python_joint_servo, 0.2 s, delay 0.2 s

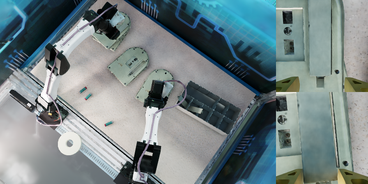R joints 27 109 77 -36 11 22, 404 -136 68, 42 1 -91, 4 -100 1, 29. L joints -2 131 125 -65 2 5, 521 277 130, 33 -4 -94, -13 -99 0, 41. Camera 138 -195 1281, 17 13 -98, 62 -79 0
right.servo_j([0.466, 1.904, 1.348, -0.628, 0.190, 0.391])
right.gripper.move(0.029)
left.servo_j([-0.039, 2.280, 2.182, -1.136, 0.038, 0.083])
left.gripper.move(0.041)

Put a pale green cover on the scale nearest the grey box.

right.gripper.move(0.024)
left.servo_j([-0.041, 2.296, 2.198, -1.143, 0.031, 0.076])
